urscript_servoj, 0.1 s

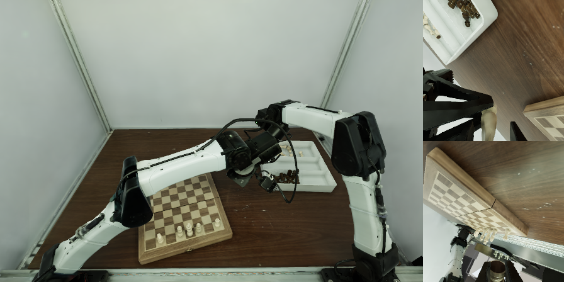R joints 25 124 108 -78 -45 48, 317 -119 133, -35 61 -71, -51 -76 -40, 16. L joints -69 146 150 -68 -30 69, 289 -106 150, 60 -18 -78, -57 59 -57, 34. Camera -177 6 656, 78 0 -63, -1 -100 -1
servoj([0.4398, 2.1655, 1.8800, -1.3621, -0.7815, 0.8446]) # right
rq_move(211) # right
servoj([-1.1984, 2.5500, 2.6237, -1.1849, -0.5198, 1.2046]) # left
rq_move(163) # left

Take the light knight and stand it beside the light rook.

rq_move(254) # right
servoj([-1.2003, 2.5473, 2.6269, -1.1882, -0.5263, 1.2062]) # left
rq_move(242) # left
